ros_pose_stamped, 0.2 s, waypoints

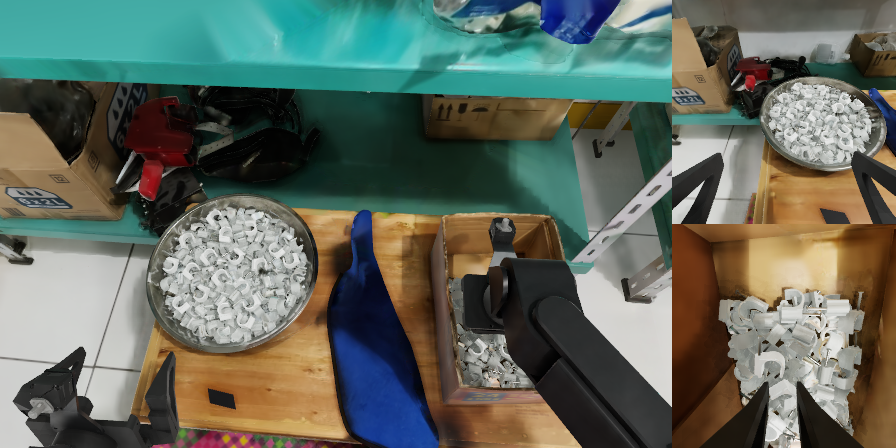R 553 -188 50, 11 5 -99, 3 -100 -5, 21. L 437 238 165, 93 2 -38, 2 -100 -1, 99. Camera 340 -21 711, 46 6 -89, 8 -100 -3
right_pose: {position: {x: 0.5527, y: -0.1879, z: 0.0503}, orientation: {x: -0.998, y: -0.012, z: -0.058, w: 0.023}}
right_gripper: {position: 0.0210}
left_pose: {position: {x: 0.4371, y: 0.2377, z: 0.1655}, orientation: {x: -0.830, y: -0.005, z: -0.558, w: 0.010}}
left_gripper: {position: 0.0995}

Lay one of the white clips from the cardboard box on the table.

right_pose: {position: {x: 0.5484, y: -0.1834, z: 0.0455}, orientation: {x: -0.998, y: -0.012, z: -0.053, w: 0.027}}
right_gripper: {position: 0.0053}
left_pose: {position: {x: 0.4371, y: 0.2376, z: 0.1655}, orientation: {x: -0.830, y: -0.004, z: -0.558, w: 0.010}}
left_gripper: {position: 0.0994}
